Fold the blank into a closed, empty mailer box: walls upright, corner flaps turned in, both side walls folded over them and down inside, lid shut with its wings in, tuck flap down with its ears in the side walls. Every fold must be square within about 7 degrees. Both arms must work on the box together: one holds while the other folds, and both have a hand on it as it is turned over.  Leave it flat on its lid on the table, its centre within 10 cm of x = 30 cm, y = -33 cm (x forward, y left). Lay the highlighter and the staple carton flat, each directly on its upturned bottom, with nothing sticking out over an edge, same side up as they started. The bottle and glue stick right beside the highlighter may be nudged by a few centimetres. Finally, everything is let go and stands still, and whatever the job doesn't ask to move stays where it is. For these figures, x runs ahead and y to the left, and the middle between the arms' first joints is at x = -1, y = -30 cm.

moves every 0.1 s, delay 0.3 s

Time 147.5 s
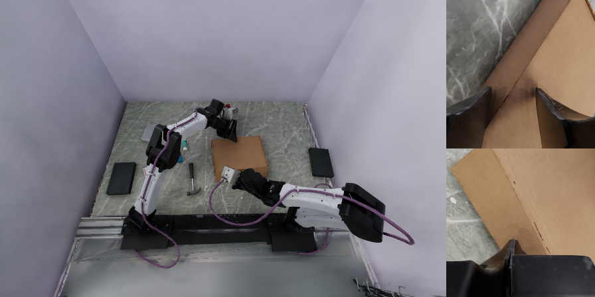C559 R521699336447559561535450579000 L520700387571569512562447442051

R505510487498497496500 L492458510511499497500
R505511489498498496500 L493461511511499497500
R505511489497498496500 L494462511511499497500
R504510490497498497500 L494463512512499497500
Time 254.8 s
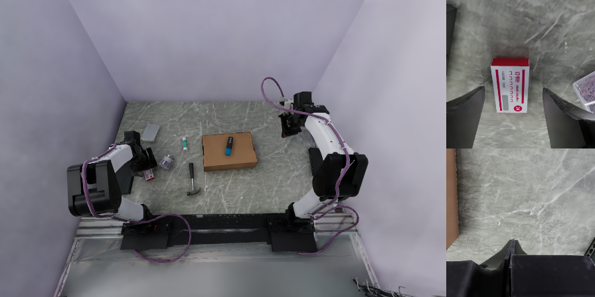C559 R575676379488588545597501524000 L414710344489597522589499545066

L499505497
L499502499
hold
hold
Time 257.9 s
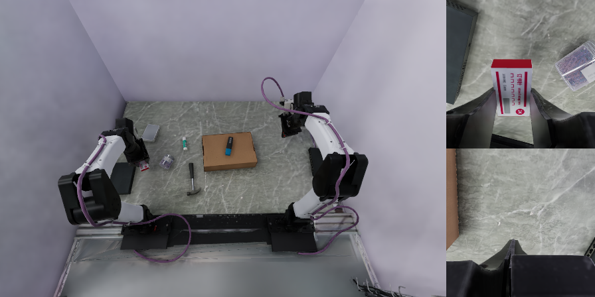C559 R575676379488588545597501524000 L414689347489596525590499543037

L544496508497507500500
L543495512499506500500
L543494514500505501500
L543494515500506501500
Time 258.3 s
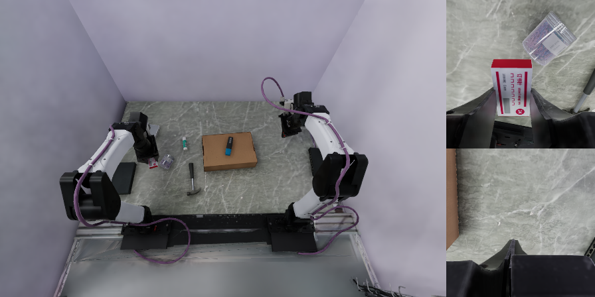C559 R575676379488588545597501524000 L427687348494597522595499531037

L543494515500506501500
L542494515500506501500
L543494515501506501500
L543494514501506501500
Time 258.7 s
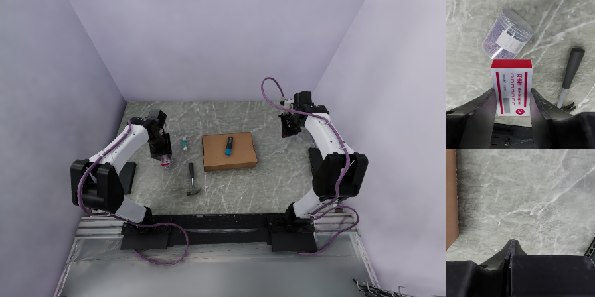C559 R575676379488588545597501524000 L441687352497598522598499521037

L543494514501506501500
L543494514500507501500
L543494514500507502500
L543494513500507502500
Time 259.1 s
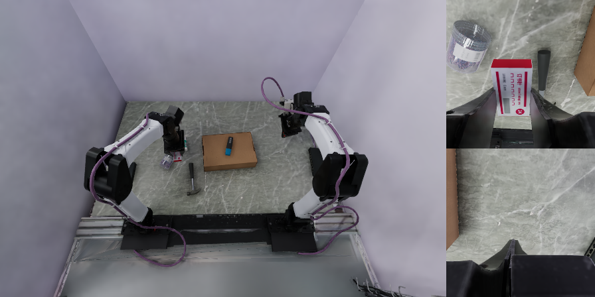C559 R575676379488588545597501524000 L454688357499598522599498511037

L543495512500507502500
L543495511500508502500
L541495511500508502500
L542495511500508502500
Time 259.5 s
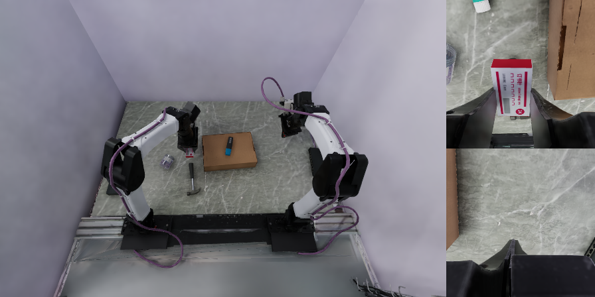C559 R575676379488588545597501524000 L470688363502597522600498499037

L541495509500509502500
L537496508500509502500
L530502504499507502500
L521506501499505503500
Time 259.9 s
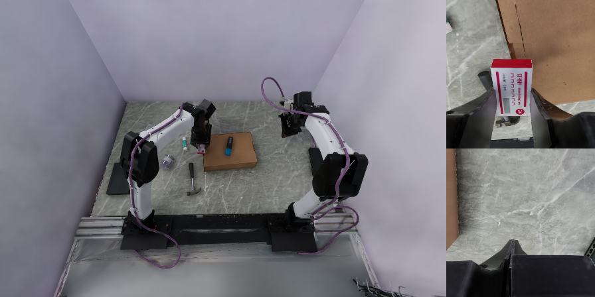C559 R575676379488588545597501524000 L482688368504597523600498491037

L515508499499504503500
L510509498499503502500
L508507498
L506505499
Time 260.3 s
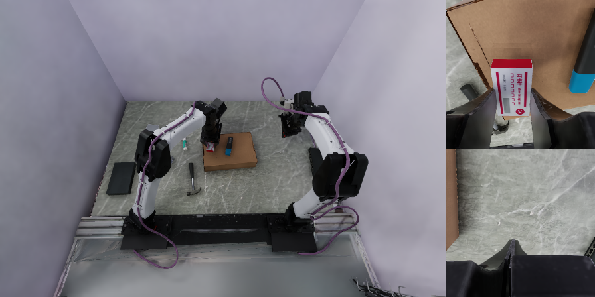C559 R575676379488588545597501524000 L492691371505597522599498485037

L507505500
L506507499
L505510498
L505512497
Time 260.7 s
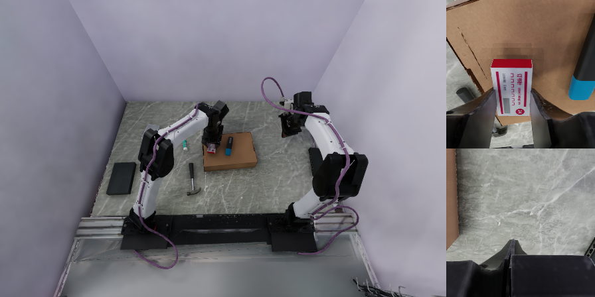C559 R575676379488588545597501524000 L493693371505598521599499484037

L505510497
L505507498
L505504497
L505502497
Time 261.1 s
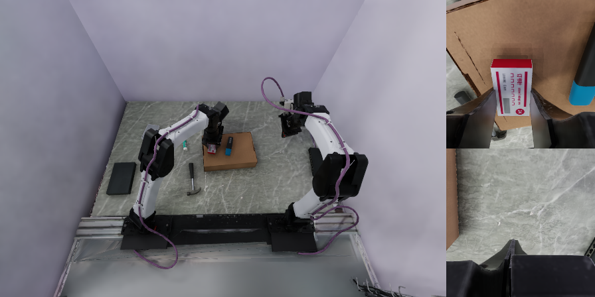C559 R575676379488588545597501524000 L493695372505598521599499484037

L505502497
L504502496
L504502497
L502502498
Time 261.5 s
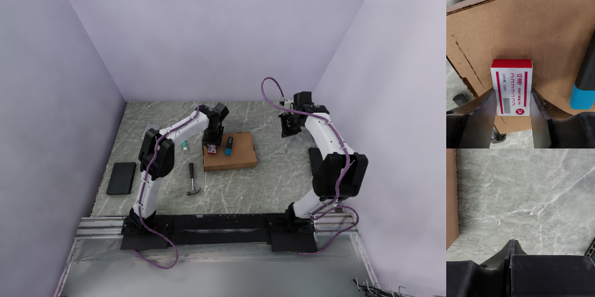C559 R575676379488588545597501524000 L493696372505598521599499484037

hold
L498500501
L498500501
L498500501
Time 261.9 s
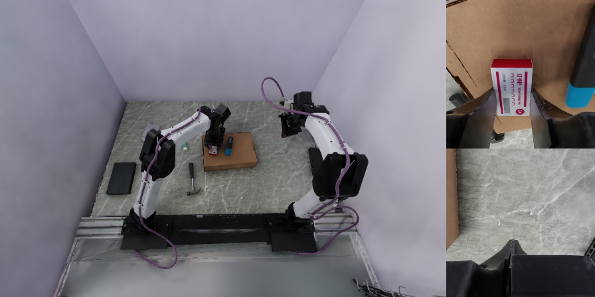C559 R575676379488588545597501524000 L495696371505598521598499482037

hold
L499500501500499500525
L500500500500500500525
L500500500500500500521
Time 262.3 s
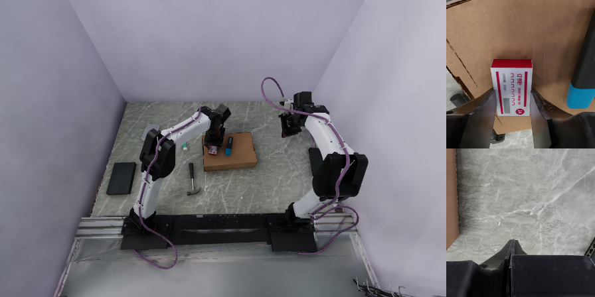C559 R575676379488588545597501524000 L494697371504598522598500482037

L501501500
L499484500
L497466500
L485455496
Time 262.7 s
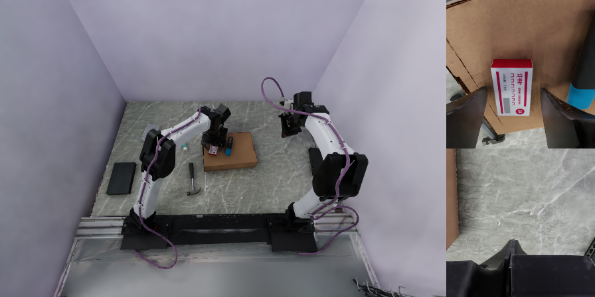C559 R575676379488588545597501524000 L494697371504598522598500482061

L474449492
L459458484
L451457482
L453459482
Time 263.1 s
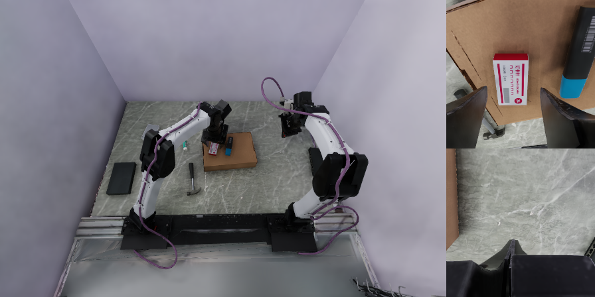C559 R575676379488588545597501524000 L495691372505597523598499482061

L467467485
L475474486
L479480486
L479482486
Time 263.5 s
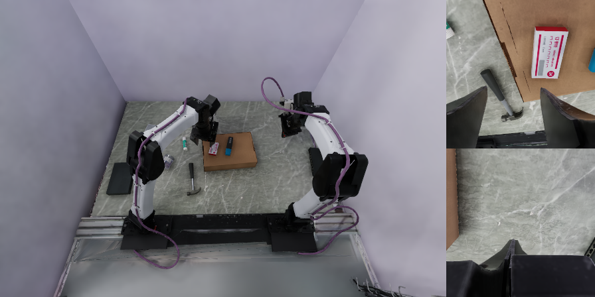C559 R575676379488588545597501524000 L481681368503597522599501484061

L480480488
L483478489
L486480489
L487482489
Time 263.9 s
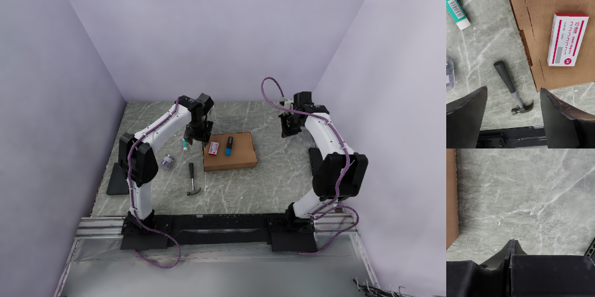C559 R575676379488588545597501524000 L476680367502598522598502483061

L488483489
L487483489
L489483490
L491484490
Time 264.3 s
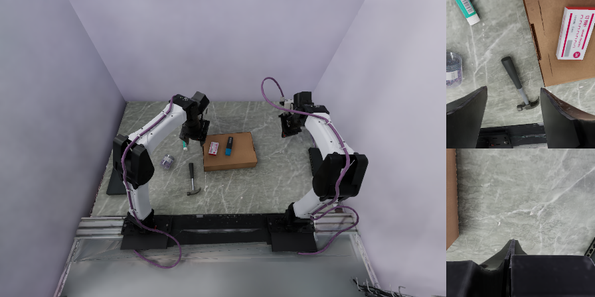C559 R575676379488588545597501524000 L473677366502598522598502483061

L494485491
L495487491
L496487492
L496487492
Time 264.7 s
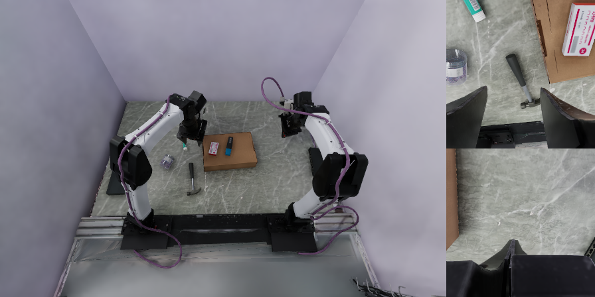C559 R575676379488588545597501524000 L471676365502598522598502482061

L497488493
L498491495
L500497497
hold
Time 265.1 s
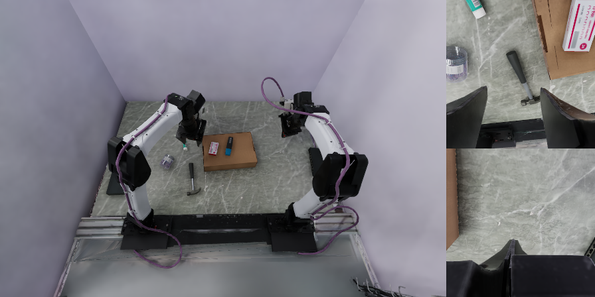C559 R575676379488588545597501524000 L470674364503598522598501482061

L500503501
L500503502
L500503502
L500503502
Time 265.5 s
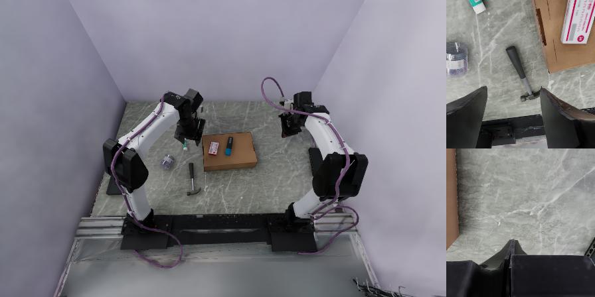C559 R575676379488588545597501524000 L470672363505597522598499482061

L500503502
L501503502
L501503502
L501503501
L501503501
L501503501
L501503501
L501502501
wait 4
